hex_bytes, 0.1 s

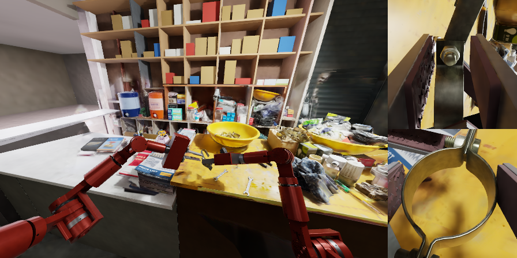R 72 365 516, -70 46 54, 71 40 58, 50. L 28 361 549, 85 43 31, 39 -90 17, 20. Base. Camera 458, 0 35 94, 100 0 0

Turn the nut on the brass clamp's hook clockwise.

800800800800800800E647F77ED80A80280459FCCE800800800
